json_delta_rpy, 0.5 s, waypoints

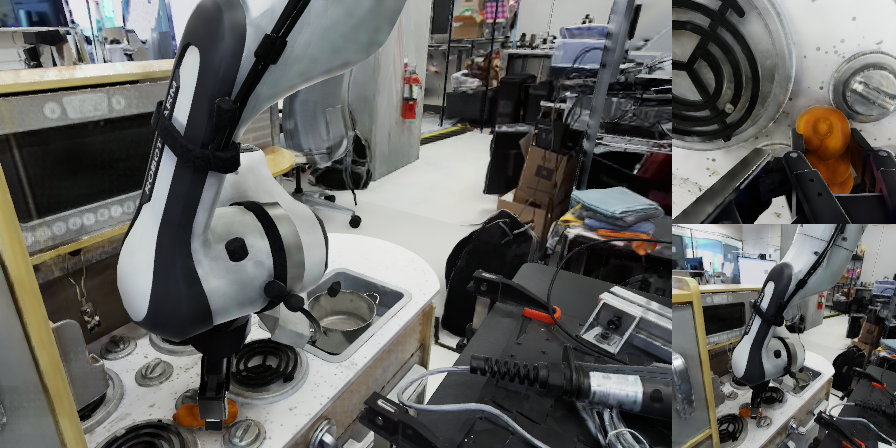R 592 141 19, 9 8 -99, -69 72 0, 37. Camera 202 393 471, 56 -72 -40, -79 -62 0

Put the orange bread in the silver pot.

{"arm": {"position": {"x": -8.0, "y": -17.2, "z": 36.2}, "rotation": {"roll": 0.1, "pitch": 0.2, "yaw": -0.1}, "grip": 0.00}}
